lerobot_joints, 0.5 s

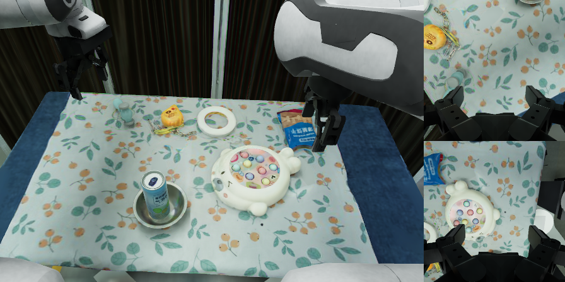R joints 1 -41 1 -154 1 114 45, 328 -238 311, 0 1 -100, -100 -2 0, 85. L joints -4 5 7 -122 -6 122 78, 533 261 232, -7 -8 -99, -89 46 3, 85. Camera -94 -39 752, 66 -1 -75, 1 -100 3
{"right_j1.pos": 1.0, "right_j2.pos": -40.9, "right_j3.pos": 0.7, "right_j4.pos": -154.4, "right_j5.pos": 1.0, "right_j6.pos": 113.6, "right_j7.pos": 44.7, "right_grip.pos": 100, "left_j1.pos": -3.7, "left_j2.pos": 5.0, "left_j3.pos": 6.8, "left_j4.pos": -122.2, "left_j5.pos": -5.9, "left_j6.pos": 122.4, "left_j7.pos": 78.4, "left_grip.pos": 100}

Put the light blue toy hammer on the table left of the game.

{"right_j1.pos": 1.0, "right_j2.pos": -40.9, "right_j3.pos": 0.7, "right_j4.pos": -154.4, "right_j5.pos": 1.0, "right_j6.pos": 113.6, "right_j7.pos": 44.7, "right_grip.pos": 100, "left_j1.pos": 0.0, "left_j2.pos": 32.5, "left_j3.pos": 4.6, "left_j4.pos": -91.2, "left_j5.pos": -9.7, "left_j6.pos": 114.2, "left_j7.pos": 97.7, "left_grip.pos": 100}
